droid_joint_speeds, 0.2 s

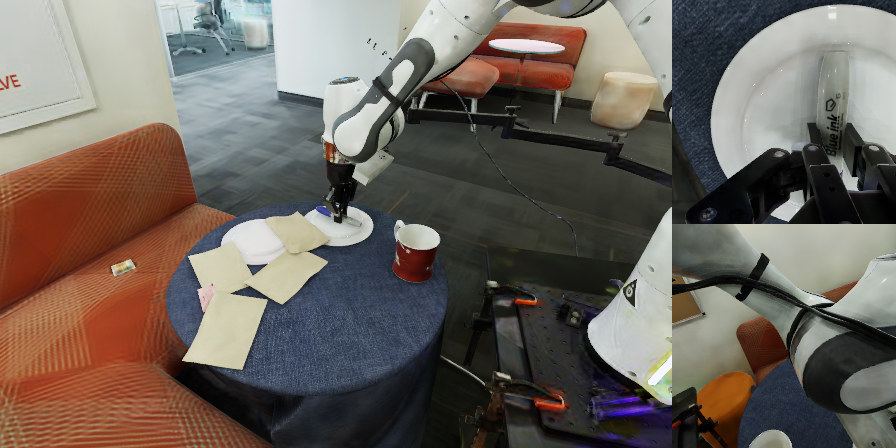R joints -45 47 13 -101 -19 148 -3, 546 -350 26, 0 -2 -100, 32 95 -2, 20. Camera 374 494 579, 18 -81 -56, -97 -22 2

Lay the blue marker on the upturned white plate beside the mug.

[0.00, -0.01, -0.01, -0.02, 0.00, 0.04, 0.01, 1.00]
